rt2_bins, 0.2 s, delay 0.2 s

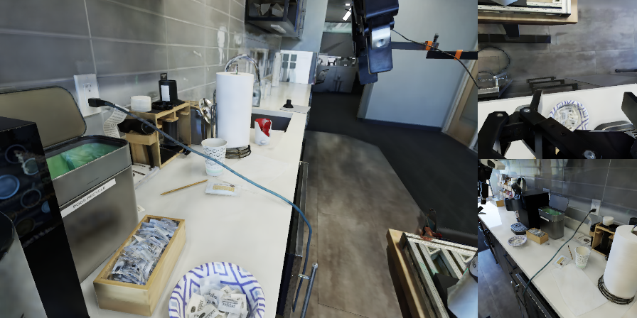R 322 126 379, -28 21 -94, 3 98 21, 88. Camera 370 478 403, 29 -87 -40, -94 -34 6

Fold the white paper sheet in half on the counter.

0 143 89 116 123 122 124 26
